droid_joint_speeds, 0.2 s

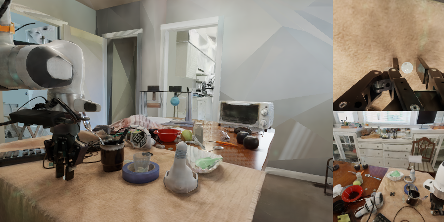R joints 8 4 16 -165 -11 166 7, 297 145 18, -4 -3 -100, -44 90 -1, 28. Camera 176 -395 244, 67 74 -9, 75 -67 3

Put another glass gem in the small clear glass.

[0.00, 0.00, 0.00, 0.00, 0.00, 0.00, -0.01, 0.67]
